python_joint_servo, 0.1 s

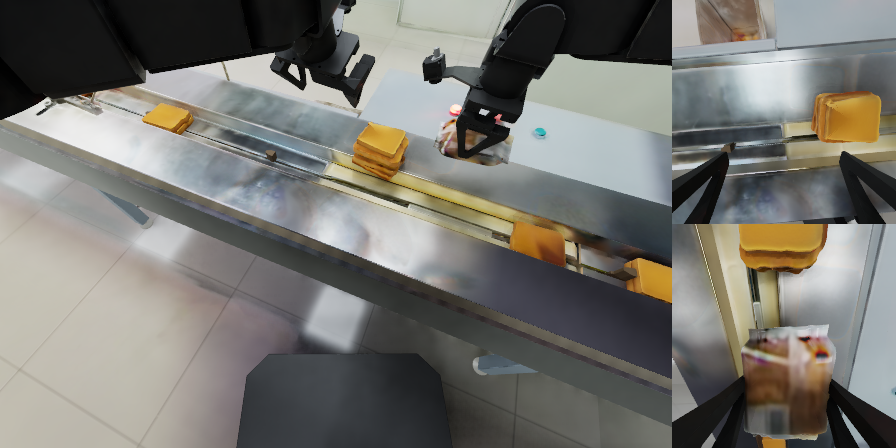R joints -93 43 106 -95 -89 11 75, 558 -191 153, 0 2 -100, 90 -44 -1, 65. L joints 84 -22 -89 90 85 41 -69, 642 37 179, 30 -16 -94, -47 -88 0, 99. Torso joints 100. Base. Camera 220 26 458, 51 0 -86, 0 -100 0
right.servo_j([-1.629, 0.742, 1.851, -1.663, -1.550, 0.197, 1.301])
right.gripper.move(0.065)
left.servo_j([1.461, -0.377, -1.554, 1.578, 1.489, 0.708, -1.197])
left.gripper.move(0.099)
torso.move(0.100)
base.move(0.000, 0.000, 0.000)

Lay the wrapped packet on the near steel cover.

right.servo_j([-1.630, 0.724, 1.852, -1.759, -1.557, 0.081, 1.301])
right.gripper.move(0.063)
left.gripper.move(0.100)
